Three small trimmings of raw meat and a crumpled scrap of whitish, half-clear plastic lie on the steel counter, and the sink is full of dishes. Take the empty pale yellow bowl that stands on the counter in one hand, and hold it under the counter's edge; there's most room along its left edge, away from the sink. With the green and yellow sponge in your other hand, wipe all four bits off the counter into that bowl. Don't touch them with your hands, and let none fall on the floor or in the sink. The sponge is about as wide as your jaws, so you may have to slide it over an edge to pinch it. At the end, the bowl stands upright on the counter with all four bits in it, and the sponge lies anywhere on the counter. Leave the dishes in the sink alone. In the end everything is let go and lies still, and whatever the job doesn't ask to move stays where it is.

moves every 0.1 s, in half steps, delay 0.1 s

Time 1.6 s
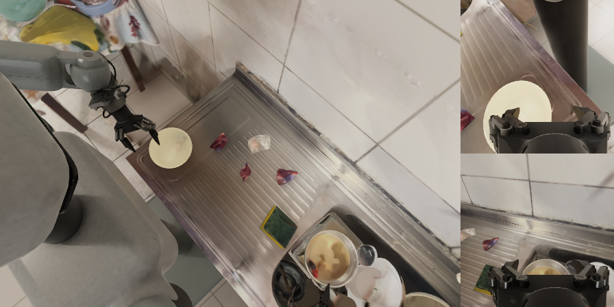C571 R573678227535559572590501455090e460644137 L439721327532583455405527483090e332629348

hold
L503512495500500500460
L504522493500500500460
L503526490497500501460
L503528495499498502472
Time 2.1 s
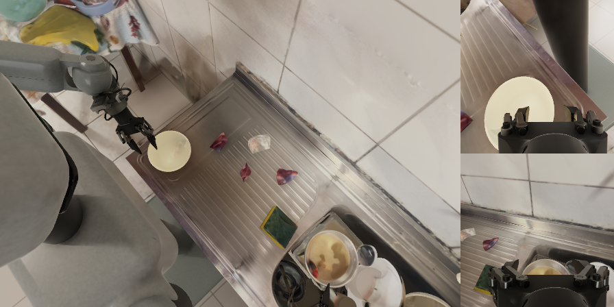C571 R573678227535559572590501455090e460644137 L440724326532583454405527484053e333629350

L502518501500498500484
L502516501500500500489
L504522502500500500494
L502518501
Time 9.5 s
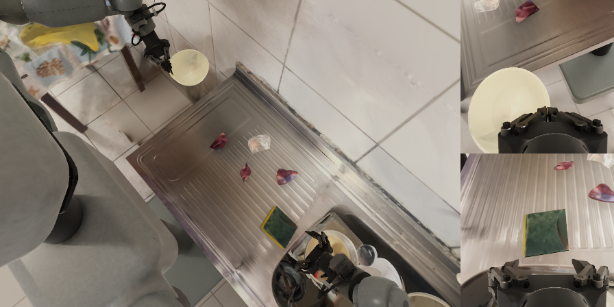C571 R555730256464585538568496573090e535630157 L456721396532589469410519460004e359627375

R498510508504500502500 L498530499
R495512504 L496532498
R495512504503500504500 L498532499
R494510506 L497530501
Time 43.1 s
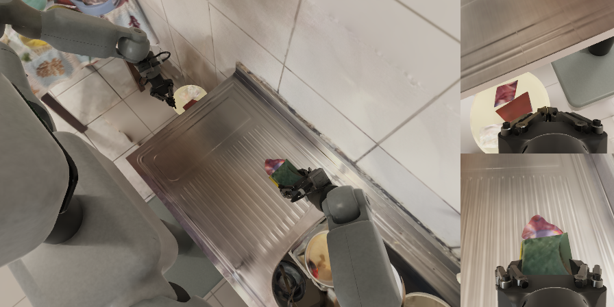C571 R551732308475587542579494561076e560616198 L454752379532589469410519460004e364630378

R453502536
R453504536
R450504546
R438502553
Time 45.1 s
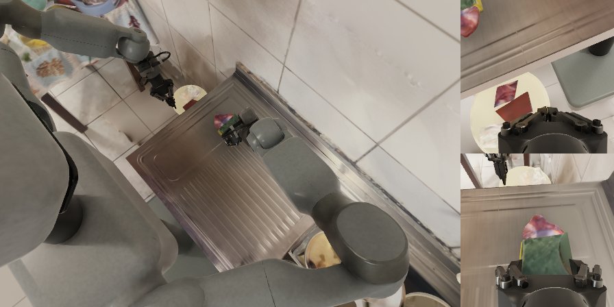C571 R507732351473587541579495561075e559616247 L454752379532589469410519460004e364630378

R453504536e473482563
R459502537
R455502546
R439502554
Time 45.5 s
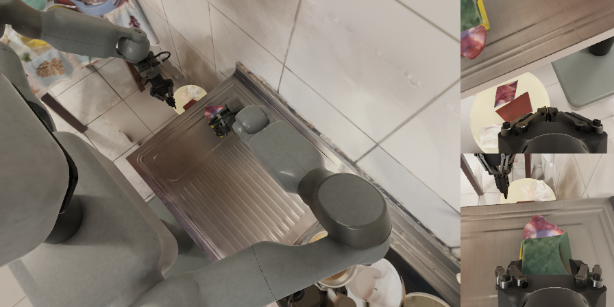C571 R499732359473587541579496561075e555615259 L454752379532589469410519460004e364630378

R451504535
R464504524e477496538
R472502522e477494533
R472502526
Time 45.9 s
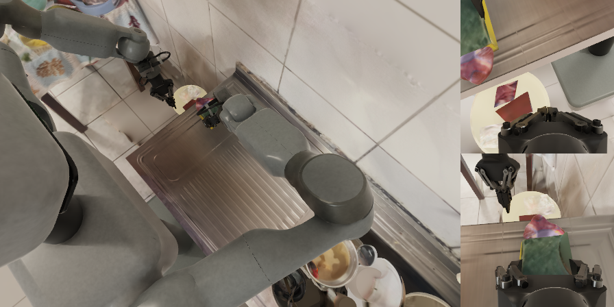C571 R491732366473587541579496561075e550616267 L454752379532589469410519460004e364630378

R472502526
R470502527
R469502524
R479502514e492516514 Le496500498
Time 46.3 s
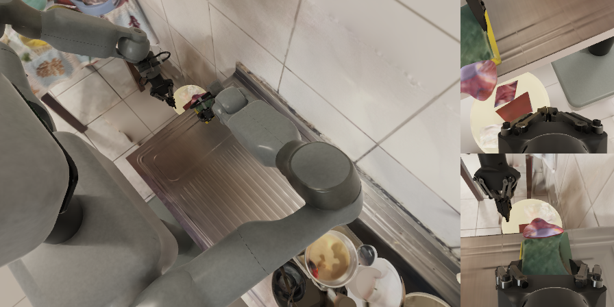C571 R486732371473587541579495561075e547616272 L454752379532589469410519460004e364630378

R488502505
R504482493
R515460485
R514466491
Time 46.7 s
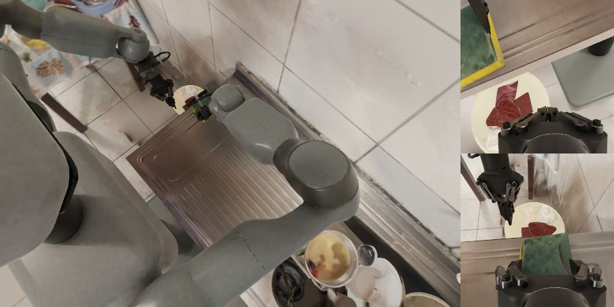C571 R485730371473587541579496562075e547617272 L454752379532589469410519460004e364630378

R507484499
hold
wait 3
R502506492503502506490
R509512484509504509490
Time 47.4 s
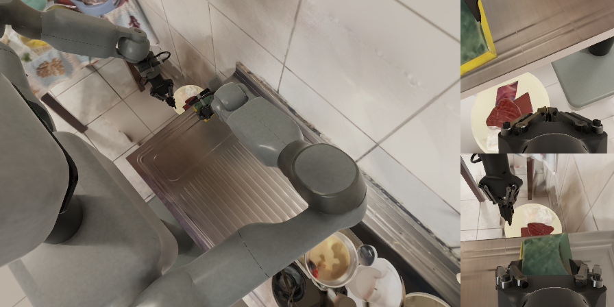C571 R486727370472586542579496561075e548615269 L454752379532589469410519460004e364630378

R516520475509504512490
R512518477507504508490
R513518480507504508490
R509516480509504512490
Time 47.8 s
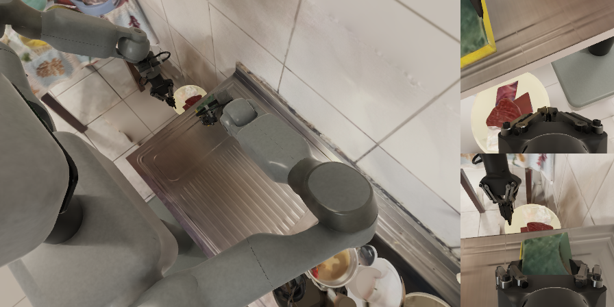C571 R488728367468581548581497559075e553618262 L454752379532589469410519460004e364630378

R515522472509506512490
R512518477507504508490
R511518479507504508490 L491500509
R511516479510504510490 L483500518
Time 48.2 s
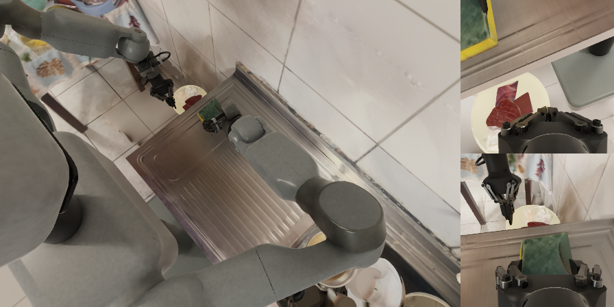C571 R490731364463575555582498557075e557623255 L453752379532589469410519460004e364630378

R513524471509506512490 L480500525
R512520477504506509490 L488500518
R509520482 L488500518
R507516490 L484500521
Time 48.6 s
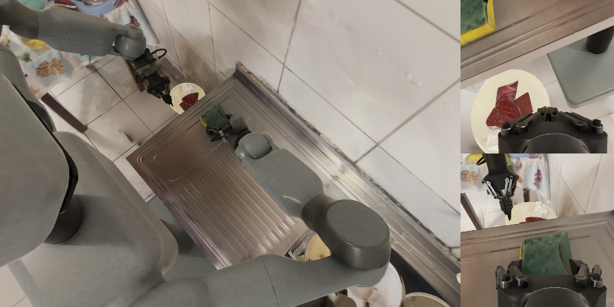C571 R492733360461570560584501554075e560627249 L450752382532589468410518460004e362630377

R507520488 L480500528
R507516492 L487500520
R505510496500500500515 L489494517
R502506496500500500515 L487490516
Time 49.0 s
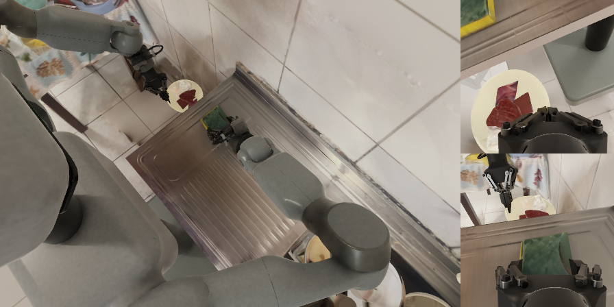C571 R493735359460569560584501554076e560629248 L447752386532589468410518460004e361630376

R502506496500500500511 L491480516
R501504498 L496472512
R501504498 L503478506
R505492496 L504478500
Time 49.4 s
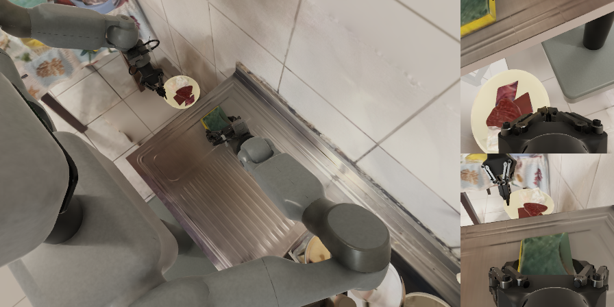C571 R493736358460569560584501555089e560628247 L445749388532590469410518460004e358629374

R507482492 L504472497
R509474491 L507468499
R511472492 L507468499
R511470492 L504468500
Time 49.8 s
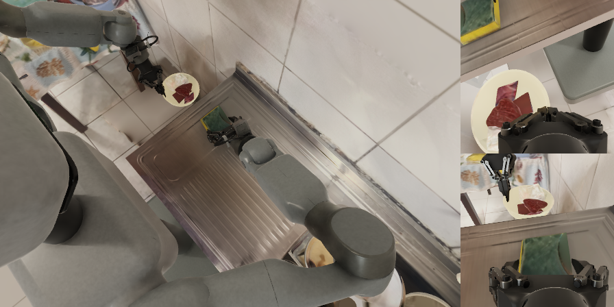C571 R495733357460569560584501555089e561627245 L445743388532590469410518460004e356629373

R509470491 L504468500
R509470491 L506468501
R512470491 L506468501
R515472490 L504470500
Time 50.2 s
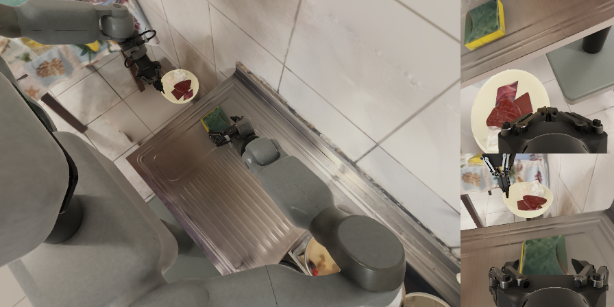C571 R496728355460569560584501555089e562623241 L445738388532590469410518460003e353629371

R516472488 L504472500
R515474485 L505472498
R515476485 L506472501
R517476486 L504472500
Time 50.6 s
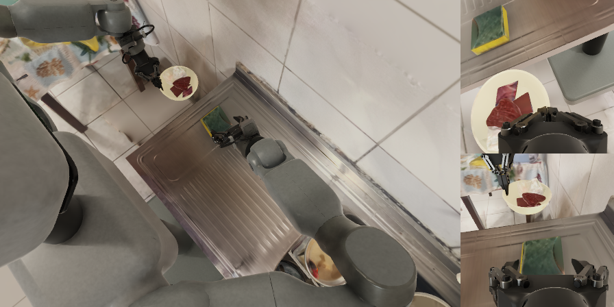C571 R499723352460569560584501555089e562620236 L445732388532589469410518460003e351629369

R517474486 L504472500
R517474486 L505472498
R509484491 L504482500
R504494497 L504492500
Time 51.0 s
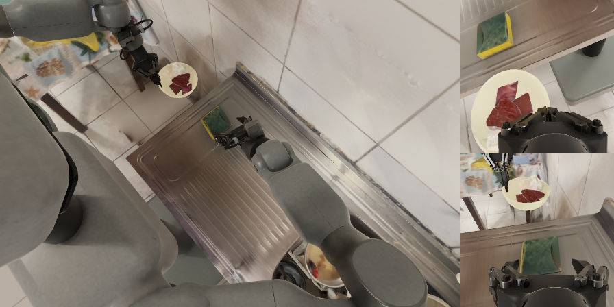C571 R502718350460569560584501555089e563617232 L445727388532589469410518460003e349629368

L503496499
L503498499
L503498499
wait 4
L503500486501504498498e496500498
L505502448501514498498e496500495
L503504397500530500498e494500494
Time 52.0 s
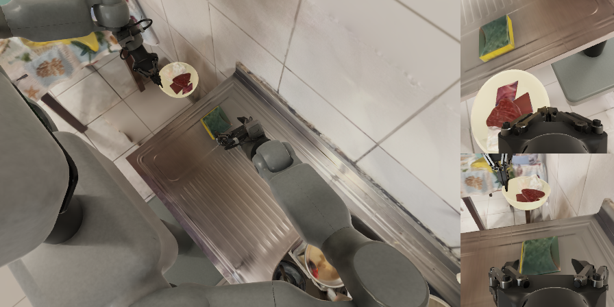C571 R502718349460569560584501555089e563617231 L446727386532589469409519462003e349629367

L505500355500542500498e492502493
L503492331499548497498e490502493
L495488324498548495498e490504490
L490484338498544492498e490506490
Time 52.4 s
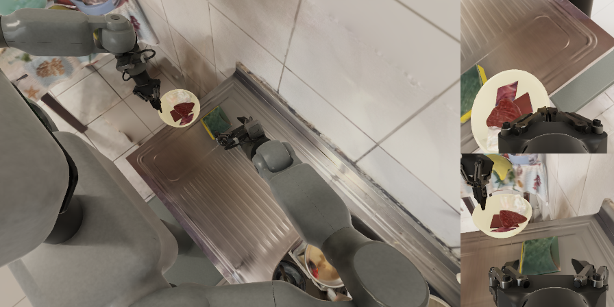C571 R502718349460569560584501555089e563617231 L447726358523589462403521489003e347630366

L490482367498536492498e492506493
L491486416498524495498e497506496
L497494464499510497498e500504500
L499500493
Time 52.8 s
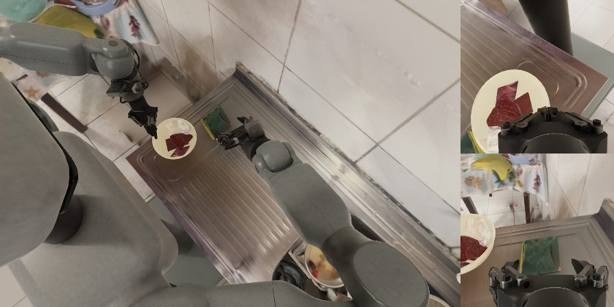C571 R502718349460569560584501555089e563617231 L445723336519588456404525510003e346630364

hold
hold
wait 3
L500508500
L500514500
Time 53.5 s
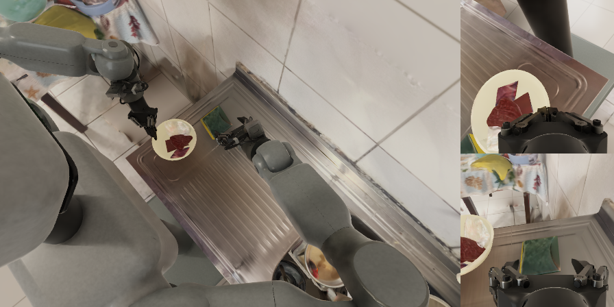C571 R502718349460569560584501555089e563617231 L445723335519588456404526510003e346630365

L498518499
L497514501
L497512501
L497512501
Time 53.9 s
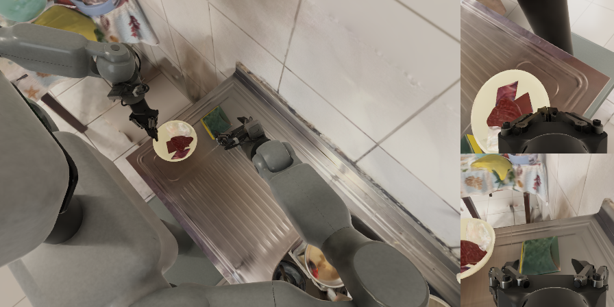C571 R502718349460569560584501555089e563617231 L445726335519588456404526510003e347630365

L497512501
L497512501
L497512501
L498508499
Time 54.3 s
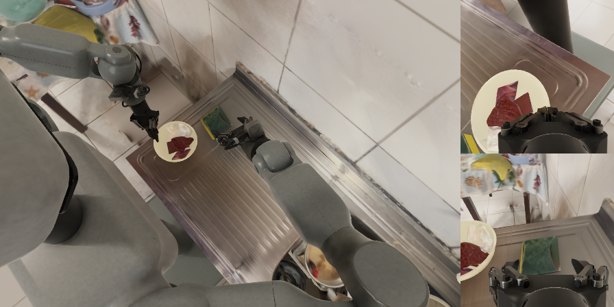C571 R502718349460569560584501555089e563617231 L445728335519588456404526510003e347630366

L498508499
L499510502
L497510501
L497510501
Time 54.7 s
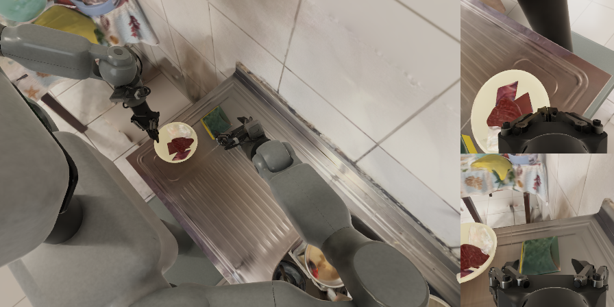C571 R502718349460569560584501555089e563617231 L445729335519588456404526510003e348629367

L498512499
L497510501
L497510501
L499510502
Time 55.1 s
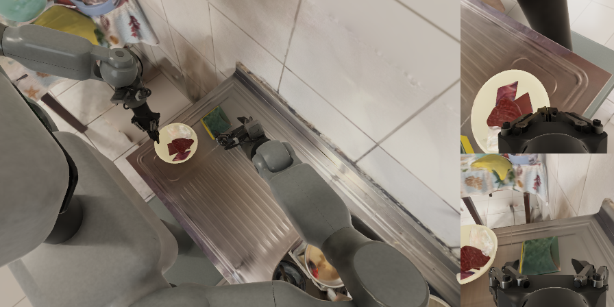C571 R502718349460569560584501555089e563617231 L445731335519588456404526510003e349629367

L497508501
L497504501
hold
hold
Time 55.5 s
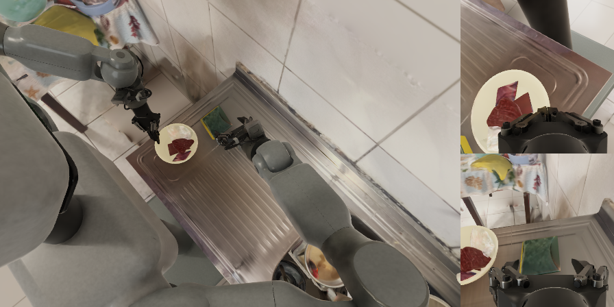C571 R502718349460569560584501555089e563617231 L445732335519588456404526510003e349629368

L500502500499500502515
L500502500499500502515
L499502502502500501512
hold
hold
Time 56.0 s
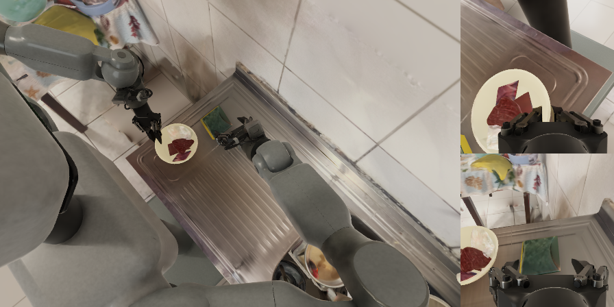C571 R502718349460569560584501555089e563617231 L445732336518588457404525510017e350629368

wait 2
L496488498
L491476500
L497478501
L499478502
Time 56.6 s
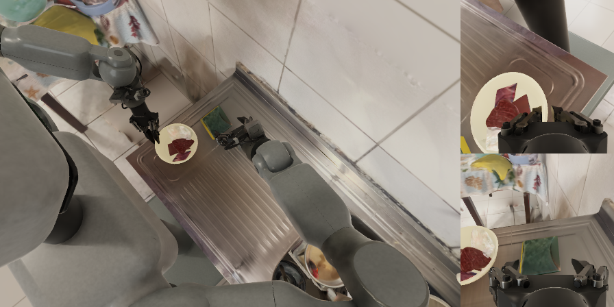C571 R502718349460569560584501555089e563617231 L444730335518588456403524510018e347630366

L496474503
L498478504
L499478506501500498533
L500474509498500499533
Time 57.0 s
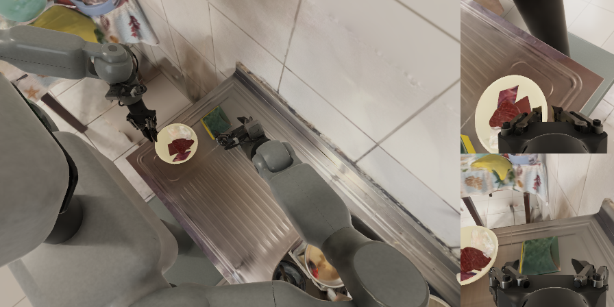C571 R502718349460569560584501555089e563617231 L442726335518588456404524510023e344631363

L501470512501500498522
L499470515503500499506
L501470512
L501470512
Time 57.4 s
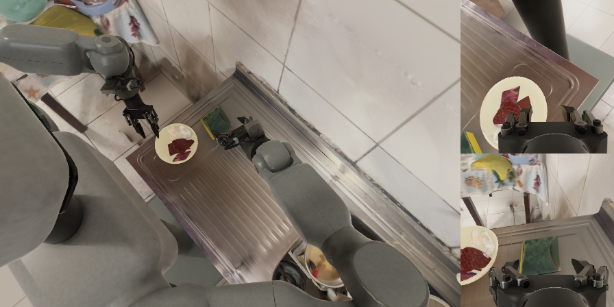C571 R502718349460569560584501555089e563617231 L442720337517588456403524510050e342632361

L499470511
L501470512
L501480510
L502492505
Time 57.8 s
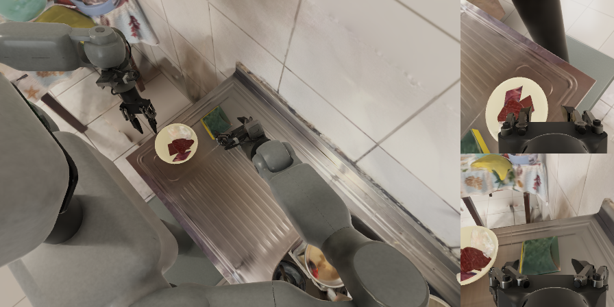C571 R502718349460569560584501555089e563617231 L441715339517588456403524510050e340633359

hold
hold
hold
hold
